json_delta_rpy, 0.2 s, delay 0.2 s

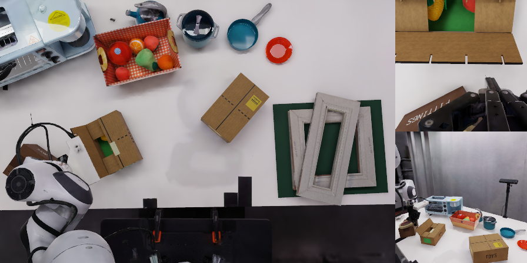R 365 333 137, -1 -2 -100, -89 -45 2, 0. Camera 441 -23 1165, 6 -2 -100, 0 -100 2

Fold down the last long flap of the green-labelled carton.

{"arm": {"position": {"x": 12.5, "y": -25.8, "z": 8.0}}}
